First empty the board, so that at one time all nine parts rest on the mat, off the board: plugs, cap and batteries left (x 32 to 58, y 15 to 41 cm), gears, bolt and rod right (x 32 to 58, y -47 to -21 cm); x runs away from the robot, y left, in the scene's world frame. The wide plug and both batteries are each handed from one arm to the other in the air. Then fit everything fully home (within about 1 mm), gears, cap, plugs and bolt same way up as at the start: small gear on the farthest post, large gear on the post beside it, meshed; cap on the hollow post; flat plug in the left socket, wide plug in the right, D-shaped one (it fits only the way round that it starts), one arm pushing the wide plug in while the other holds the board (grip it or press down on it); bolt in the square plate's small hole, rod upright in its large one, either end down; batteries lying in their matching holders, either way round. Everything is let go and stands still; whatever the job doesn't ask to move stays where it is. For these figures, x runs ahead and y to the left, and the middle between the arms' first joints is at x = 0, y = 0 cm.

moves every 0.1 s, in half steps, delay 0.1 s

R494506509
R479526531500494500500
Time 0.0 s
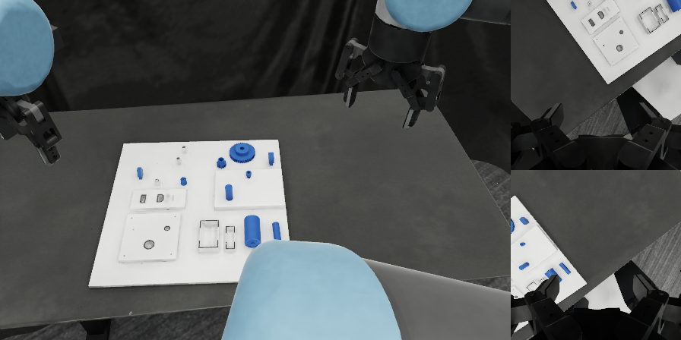C548 R547605373500600500584500445085 L422605353500600501584501446085

R449558561500486500500
R412596593500478500500
R366638611500472500500
R321678614500466500500
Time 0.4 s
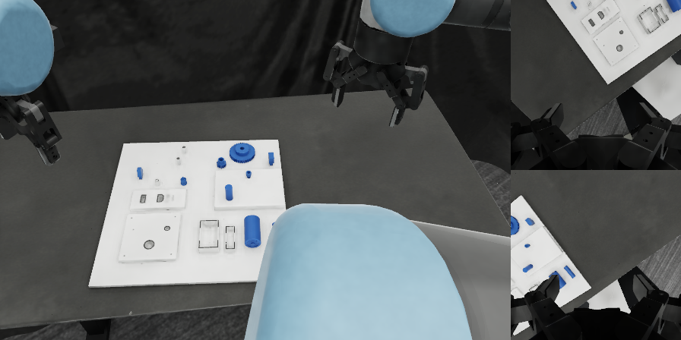C548 R542611379500600500586500449085 L422605353500600501584501446085

R346648586500472500500
R319670567500470500500
R298686541500468500500
R336652525498476500500
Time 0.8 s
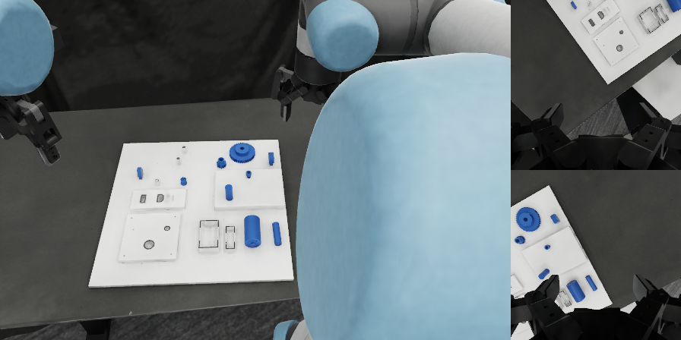C548 R522630392500600501592500461085 L422605353500600501584501446085

R321666505498474500500
R324666483498474500500
R333660470498476500500
R364634465500480500500
